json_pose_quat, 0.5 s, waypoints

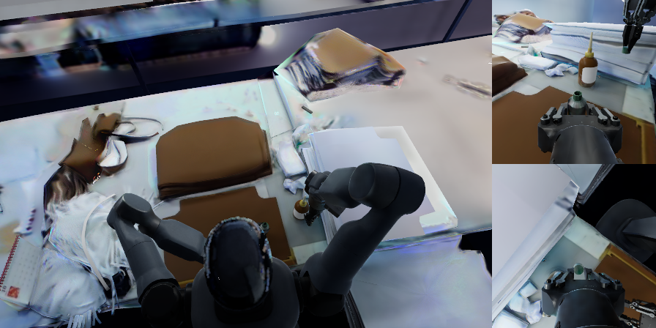R 303 -298 164, 0 0 -100, -64 77 0, 21. L 344 -119 66, 49 -74 -46, -83 -56 1, 37. Camera -139 -14 1284, 56 -4 -83, -10 -99 -3
{"right": {"position": [0.303, -0.298, 0.164], "rotation": [0.002, 0.341, -0.940, 0.001], "gripper": 0.021}, "left": {"position": [0.344, -0.119, 0.066], "rotation": [0.248, 0.755, -0.399, 0.457], "gripper": 0.037}}

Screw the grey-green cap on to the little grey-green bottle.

{"right": {"position": [0.303, -0.298, 0.142], "gripper": 0.000}, "left": {"position": [0.309, -0.259, 0.056], "rotation": [0.314, 0.684, -0.510, 0.417], "gripper": 0.000}}
